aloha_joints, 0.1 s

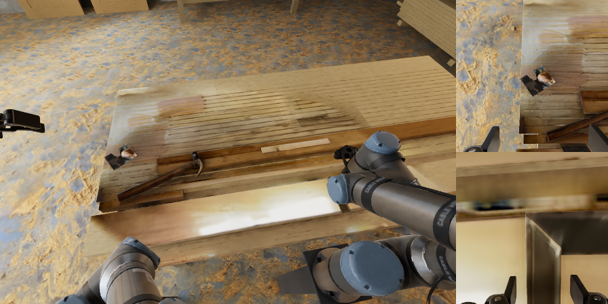R joints -91 -81 -150 -41 90 3, 268 -487 18, -3 0 -100, -6 -100 0, 56. L joints -45 -54 -110 -85 69 41, 382 411 435, 50 0 -87, 0 -100 1, 88. Camera 1 -2 803, 55 -9 -83, -16 -99 -1
[-0.777, -0.941, -1.914, -1.479, 1.208, 0.716, 1.00, -1.583, -1.412, -2.625, -0.707, 1.572, 0.044, 0.64]

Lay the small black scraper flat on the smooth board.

[-0.779, -0.936, -1.931, -1.481, 1.209, 0.761, 0.54, -1.584, -1.377, -2.613, -0.751, 1.572, 0.043, 0.63]
